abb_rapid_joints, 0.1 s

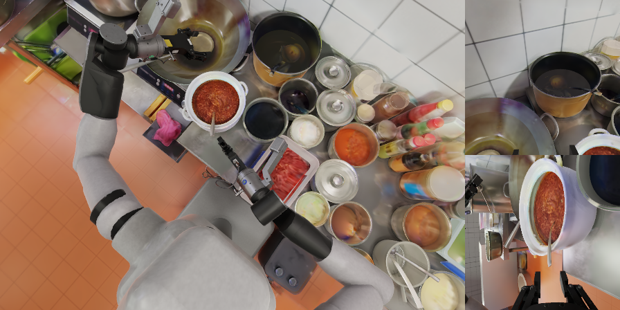R joints 55 28 -84 -124 138 -16 -40, 283 189 417, 26 83 -48, -2 -50 -87, 26. L joints 2 49 -32 -105 -15 57 -59, 469 426 483, 76 -31 -57, -38 -92 -1, 70. Camera 173 63 1187, 13 10 -99, 63 -78 0
T_ROB_R: MoveAbsJ [54.7,28.2,-84.0,-123.6,137.9,-15.7,-39.5], vmax, fine, tool0;
T_ROB_R: g_MoveTo 25.9;
T_ROB_L: MoveAbsJ [1.6,48.6,-32.2,-105.2,-15.2,57.1,-59.0], vmax, fine, tool0;
T_ROB_L: g_MoveTo 70.4;

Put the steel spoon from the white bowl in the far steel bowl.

T_ROB_R: MoveAbsJ [53.5,27.7,-84.0,-122.7,138.1,-16.6,-38.0], vmax, fine, tool0;
T_ROB_R: g_MoveTo 26.8;
